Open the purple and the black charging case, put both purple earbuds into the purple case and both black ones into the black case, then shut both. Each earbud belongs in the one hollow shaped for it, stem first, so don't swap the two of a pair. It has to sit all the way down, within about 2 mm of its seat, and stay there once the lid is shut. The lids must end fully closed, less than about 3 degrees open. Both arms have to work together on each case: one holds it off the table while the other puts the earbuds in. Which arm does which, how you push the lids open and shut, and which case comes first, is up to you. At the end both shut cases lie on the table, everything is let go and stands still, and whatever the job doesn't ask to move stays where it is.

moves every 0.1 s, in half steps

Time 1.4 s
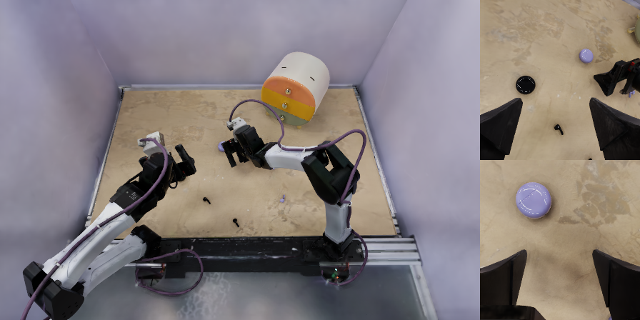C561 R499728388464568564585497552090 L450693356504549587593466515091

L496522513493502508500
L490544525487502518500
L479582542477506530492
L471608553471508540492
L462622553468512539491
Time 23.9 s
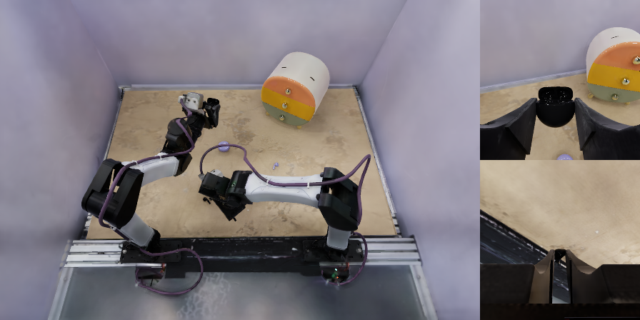C561 R491716322479596520575503566015 L476676407537488592592490462049

R538296521522516520490 L526514498499504503490
R556310521522520516490 L550528497498506505490
R574320518521524514490 L593554493496512509490
R584322515522526516490 L628578486496518513490
R598328524524530517490 L642588474497518515490
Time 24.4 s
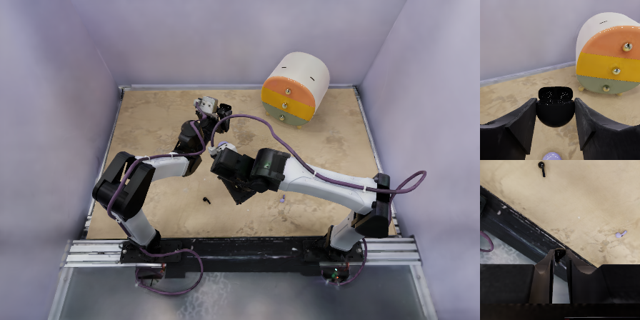C561 R498682325467589533579507561015 L490685405544494590590493456049

R608332530524534517490 L636586468501518515490
R609348563529546512490 L628576461505514513490
R607364589531558509490 L624568456508514512490
R592406626530568498490 L623566450511510512490
R576442652528572490490 L623566446514510513490
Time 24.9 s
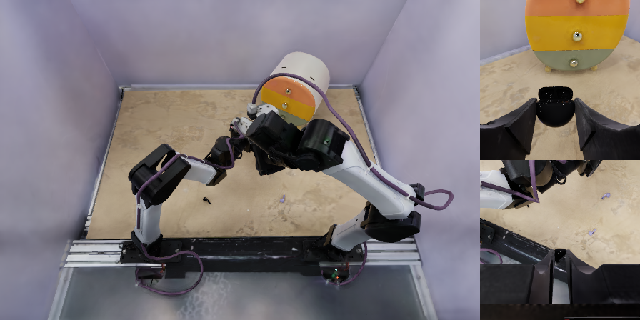C561 R514654339471578555592508538015 L516704396555502583583501445049

R554492670524570481490 L626558448520498512490
R537524677518566475490 L628548452526490511490
R534542671517560476490 L601494486535460502490
R536538670519558479490 L568446519540436495490
R549538664519554481490 L518414543537420488490
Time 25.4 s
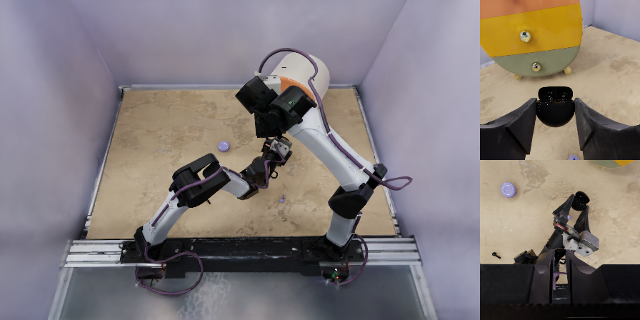C561 R520662368504578563599491505015 L541711389551494586586514450049

R555536663523554484490 L478410545526418484490
R565544658522552482490 L453446531512430489490
R573550651522550482490 L455480514502446495490
R583560639521548480490 L470508502498468501490
R589566630521546480490 L485524492496482506490
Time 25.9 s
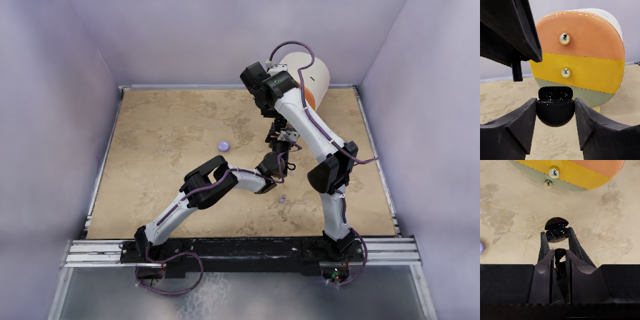C561 R534678398535573559593476473015 L538695398511478597599507490049

R569556586521536485490 L496526488496494506490
R544548547520526490490 L504524487498498505490
R521530514519516493490 L509522486
R504504503520510499490 L509522486
R498470505526508502490 L510520488
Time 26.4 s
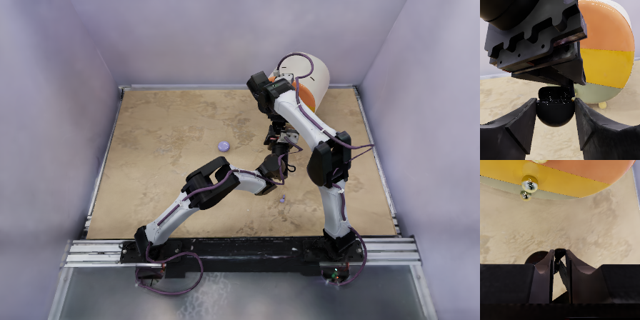C561 R543694404548570552587468463015 L537698397509480598599510493049

R495454507527506504490 L509502491
R496444506525506505490 L504496495
R497442504524504503490
R497446504521504502490
R497448504521504502490
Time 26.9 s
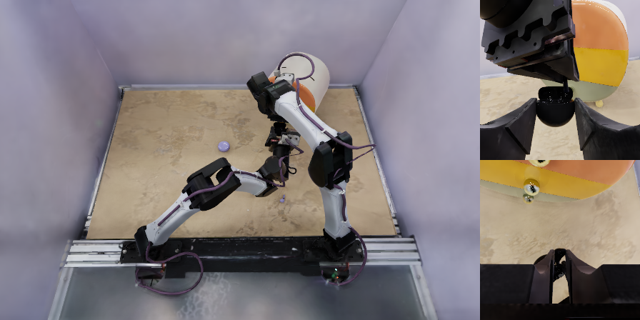C561 R542693405547569555587471461015 L538698396509479597599509492049

R499454503519504502490
R501468502513504500490
R503488501506502499490
R503504501
R500512500
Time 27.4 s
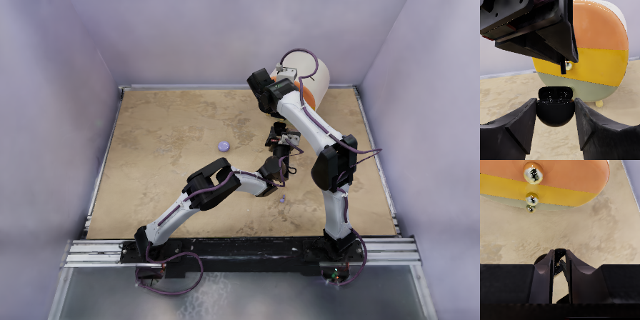C561 R542686405548564560587475457015 L538698396509479597599509492049

R500510500
R500510500
R500510500
R500508500
R500508500
R500508500
R500508500
R500508500
R498506501
R498506501
R498504501
R498504501
R498504501
R498504501
R494514496500502500490
R489526492502506499490
R488534486
R488538481
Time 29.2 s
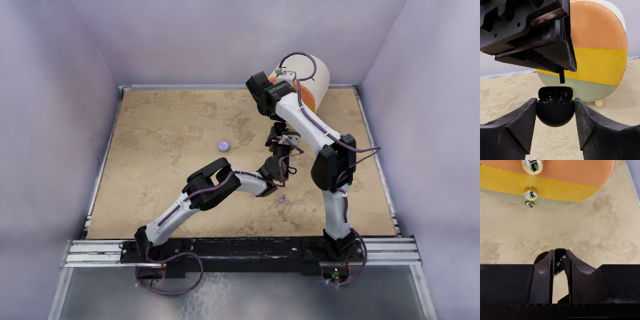C561 R542690403549565558587474457015 L538698396510479597599510492049

R492530484
R496516488506504499490
R497498495510504502490
R497492495508502503490 L497492499
R497488495506502504490 L497488499504500494490
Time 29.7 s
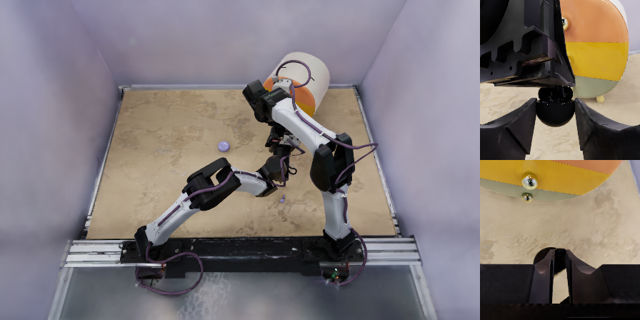C561 R541695402551564558586471457015 L538700396511481598599513492049

R497486495507502505490 L497486499504500494490
R497486495507502505490 L497486499504500494490
R497486495507502505490 L497486499504500494490
R498486496506502504490 L497488499504500494490
R496490497 L497490499
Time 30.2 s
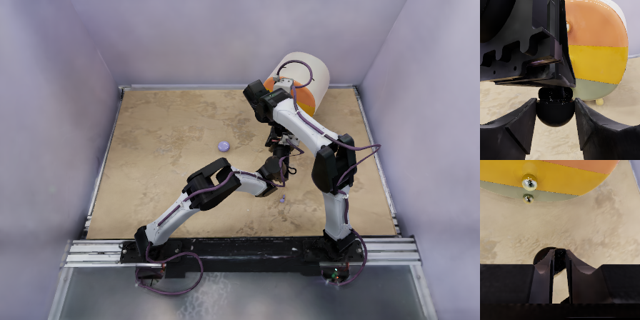C561 R541694402550564559586474456015 L538698396510480597599510492049

R499496498 L500496500
hold
hold
hold
R499506498
R497512495
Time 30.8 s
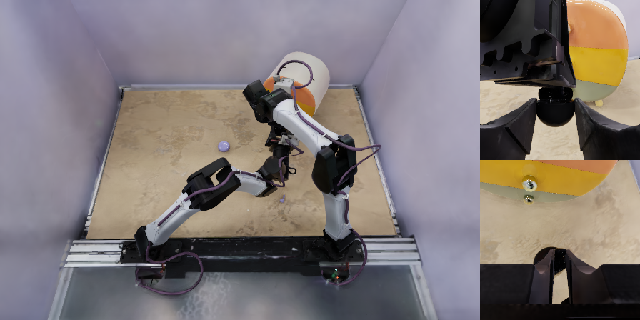C561 R541694402550563559586474455015 L538698396510479597599509492049

R499512494
R499512494
R498510496
R498504501
hold
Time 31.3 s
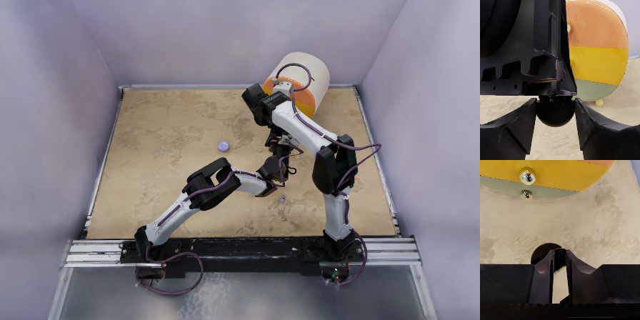C561 R541696400551563559585473456015 L538698396510479597599510492049

hold
hold
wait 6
R499500498
R499500494499500503490
R497500490
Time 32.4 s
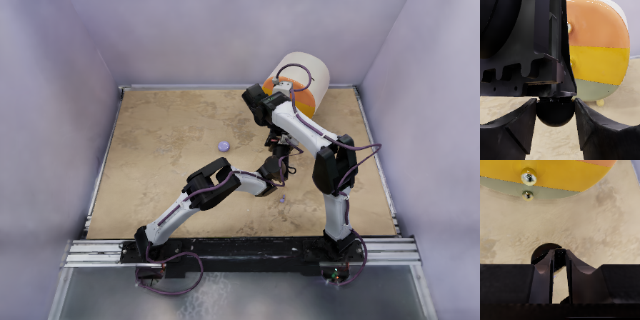C561 R541696400550563559586474455015 L537698396510480597599510492049

R498498488
R497498486
R494498485
R494498485
R494500485
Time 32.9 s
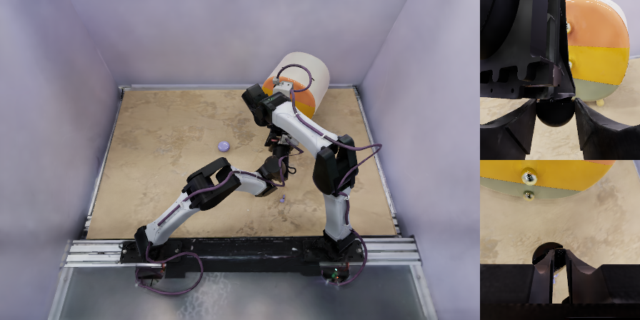C561 R540696400550563559585476454015 L538698396510480597599510492049

R494502485
R494504485
R496504484
R496502484495496498490
R496502484495496498490
R496502484495496498490
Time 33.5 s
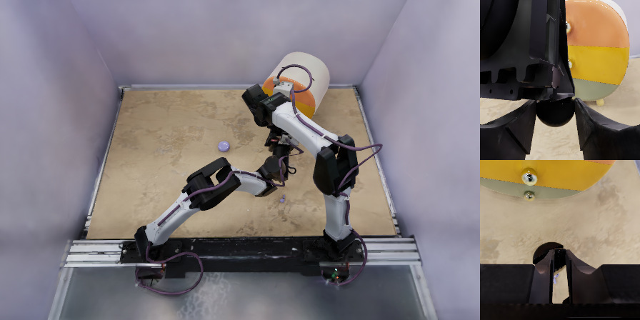C561 R540696400550563560586476454015 L538698396510480597599511492049

R496502484495496498490
R497502486494498496490
R497504486494498496490
R500504491494498496490
R502502495
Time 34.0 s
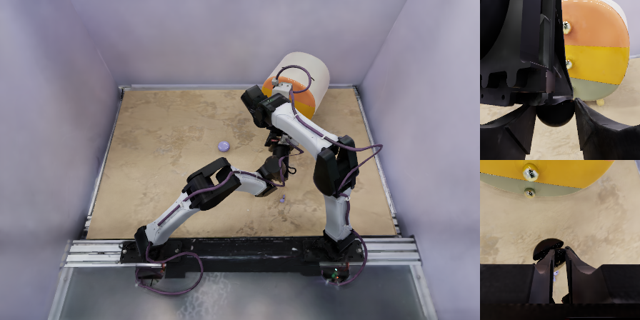C561 R539696399549563560586476455015 L538698396510480597599511492049

R502502495
R501502497
hold
hold
hold
hold
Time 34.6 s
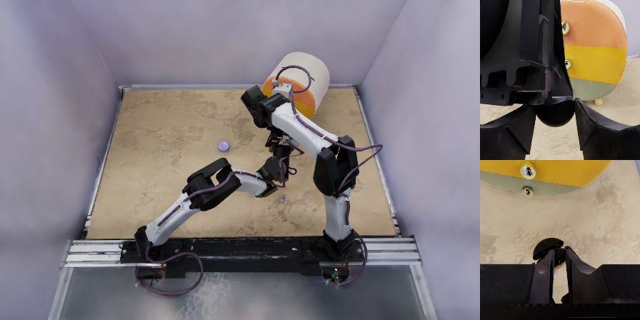C561 R540696398550563559586474455015 L538698396510479597599510492049

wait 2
R496502502
R496502502
R499508503
R501512502
R501512502500500500514
R501512502500500500506
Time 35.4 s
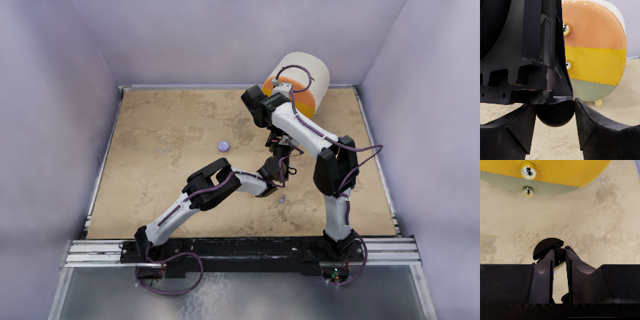C561 R539695398549564559586475456020 L538698396510479597599510492049

R500512500500500500505
R506510504
R509510504
R509510504
R508508503 L498496501
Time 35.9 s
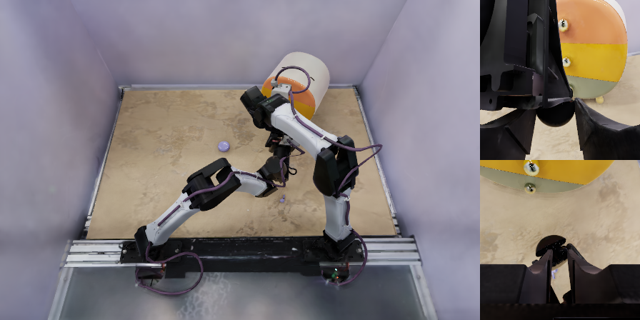C561 R539697398549564559586475456021 L538699396511481598599512491049

R508504503 L497492499
R507502501 L497492499502500495490
R506496504 L497490499504500494490
R507492505 L497490499504500494490
R505474518 L497490499
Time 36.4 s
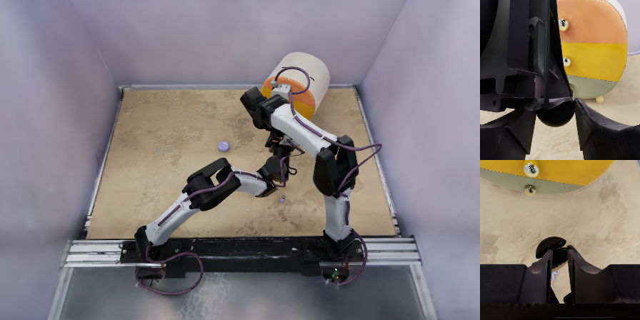C561 R539697398549564560586475456021 L538699396511481598599512492049

R501456529 L497492499
R499418537504500503500 L500496500
R507390539507502505500 L500506500
R516364510515502512500 L502510499496500506490
R522348482521500519500 L502512499496500506490
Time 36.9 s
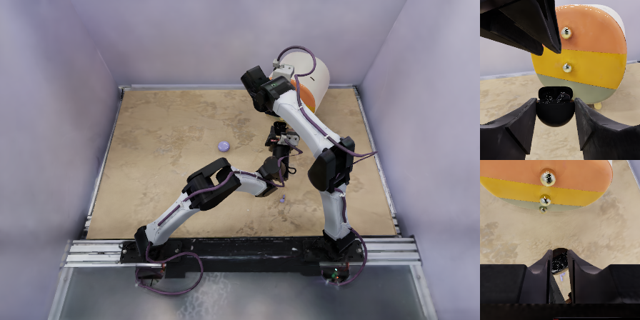C561 R537680405545562564588484455021 L538697396510478597599507492049

R527348448524500524500 L481498516497494504490
R528322432532498531500 L459486534498488501490
R530300419543498541500 L418464563501476497490
R535296410548500545500 L382444586503466492490
R534314399549498547500 L357432589503460489490
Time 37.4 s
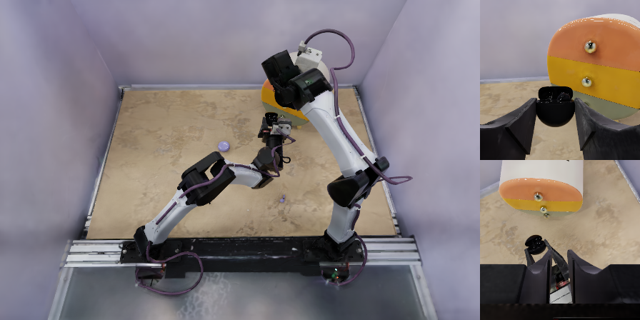C561 R543651392533556576589507455021 L527691405499476597600504502049

R531340394543498545500 L345432584503456487490
R517368388537488546500 L343438570503456487490
R502378386535480550500 L344446560503458489490
R447430406518462540505 L340458551502458490490
R394468431505448531505 L333468548501456493490
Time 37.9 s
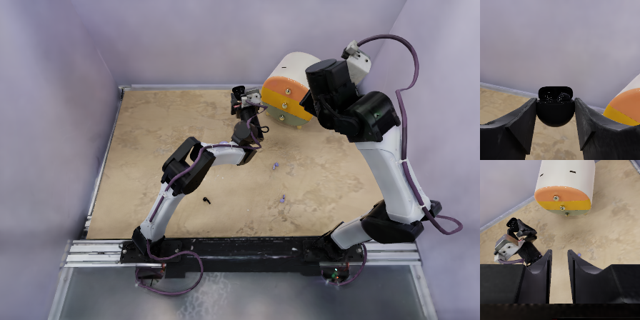C561 R546629369510546588588536471023 L497675421472471591596493527049

R352524471489442513506 L327480540497456495490
R329564500479442499500 L325490532495456498490
R329588514474446489500 L322504522491456500490
R334594514476448483500 L321510516489456501490
R345594505477450482500 L321518507488456502490
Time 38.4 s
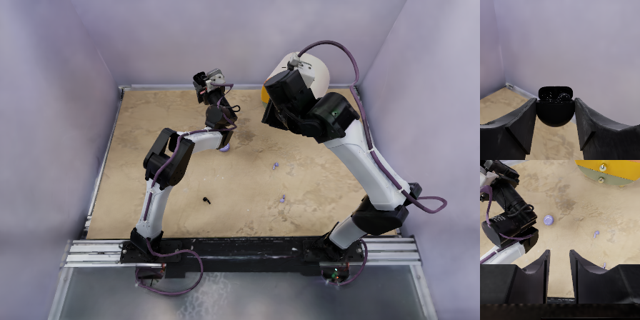C561 R518645367486562578596528495027 L462668429447471580584489552049

R353590499480452483500 L321524502486456503490
R361592493481454485506 L322530491482456505490
R365596491481456485506 L324536485480456506490
R368600485481456485506 L324542474478456505490
R372604478481456485500 L328544467478456505490
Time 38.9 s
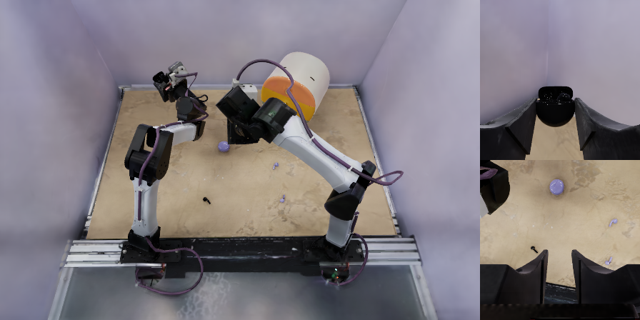C561 R496669364480578559598511517033 L426669429427474563567493574049

R376604469479456486500 L330548455477456503490
R382604464480456488500 L331548447477456503490
R389608456480456488500 L336548436476456501490
R397612449480458488500 L337548429476456501490
R404616444478458489500 L362544429478460500490
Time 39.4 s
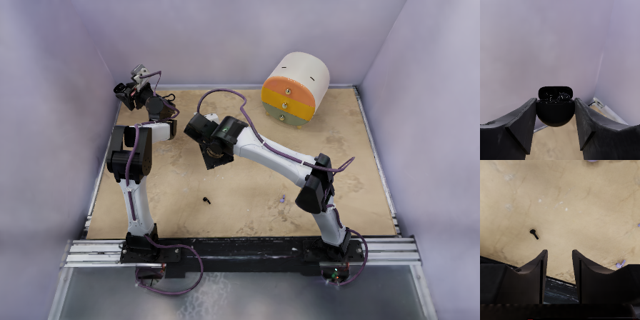C561 R479695355482590539591500541034 L392673419412477543544501590049

R408618439478458489500 L385542433479464499490
R418622437477460490500 L423538447483474498490
R426624435478462491500 L451534458483482498490
R439612448484470495500 L476528472487488497490
R449598463488476499500 L490526480487492497490
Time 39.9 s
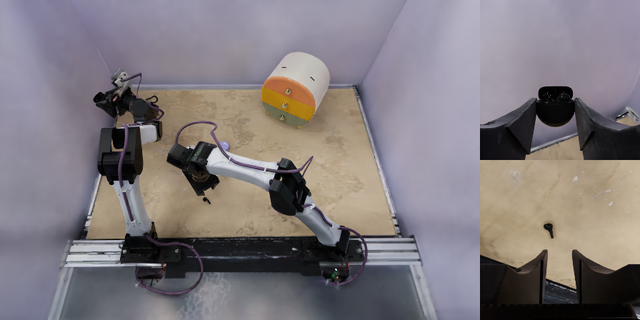C561 R469721343488597521580497559034 L378675412408479532531505595049

R463574481494484505500 L497526486487494497490
R474556493496492506500 L498528488487496497490
R478534500499496507500 L498528488490496498490
R475516504502496508500 L499528489490496498490
R477508503502496508500 L498526492490496498490
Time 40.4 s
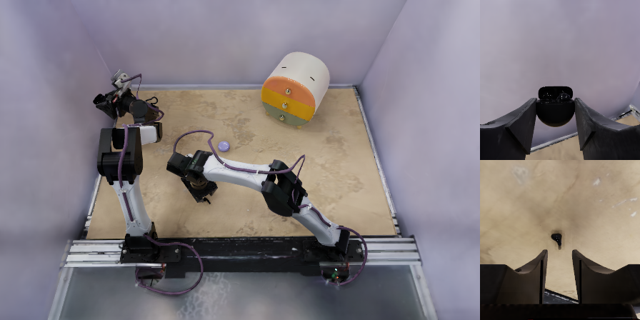C561 R467729341487598518578498562034 L378676411407479531531507595049

R482508500501498506500 L497518495493498499490
R484508499 L499514498
R484504499 L500512500
R487502500 L499506503
R488502499 L499506503
